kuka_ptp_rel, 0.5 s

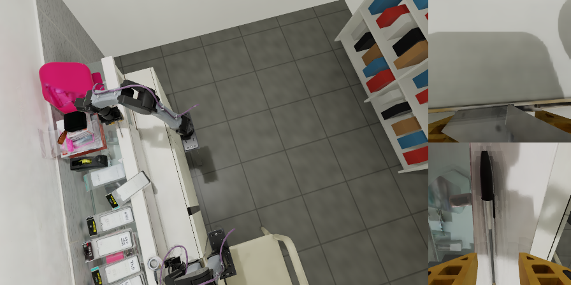R joints -24 113 84 -62 0 61, 329 -455 252, -2 2 -100, -100 -8 2, 29. L joints 4 101 6 49 7 5, 278 311 158, 70 -7 -71, -7 -100 3, 44. Camera -32 80 1418, -7 -23 -97, -96 29 0

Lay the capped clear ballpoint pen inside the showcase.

R: PTP_REL {A1 0.06, A2 0.19, A3 -2.81, A4 3.57, A5 -0.01, A6 0.50}
R: GRIP(27.5)
L: PTP_REL {A1 0.21, A2 -0.03, A3 -0.03, A4 -0.02, A5 0.15, A6 0.15}
L: GRIP(40.5)
